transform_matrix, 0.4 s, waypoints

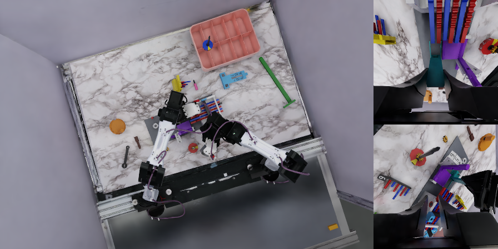R 241 -38 116, -3 64 -77, 63 61 48, 28. L 348 73 95, 1 -26 -97, -100 -8 1, 36. Camera 228 49 1462, 5 -1 -100, -29 -96 0
right matrix: -0.779 0.626 -0.030 0.241 0.466 0.611 0.640 -0.038 0.419 0.484 -0.768 0.116; gripper: 0.028
left matrix: 0.081 -0.997 0.014 0.348 -0.963 -0.082 -0.256 0.073 0.256 0.007 -0.967 0.095; gripper: 0.036

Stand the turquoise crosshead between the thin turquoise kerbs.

right matrix: -0.780 0.625 -0.028 0.242 0.465 0.609 0.643 -0.037 0.418 0.488 -0.766 0.116
left matrix: 0.080 -0.997 0.017 0.349 -0.964 -0.081 -0.255 0.072 0.255 0.004 -0.967 0.092; gripper: 0.000
